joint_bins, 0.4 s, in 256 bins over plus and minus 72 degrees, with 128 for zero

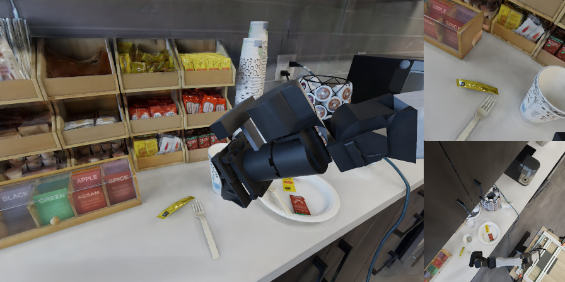R joints 44 124 103 -18 20 3, 448 361 127, 76 28 -59, 45 -88 17, 46. Camera 180 544 405, 79 -39 -47, -43 -90 2

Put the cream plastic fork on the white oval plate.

140 157 167 94 154 176 159
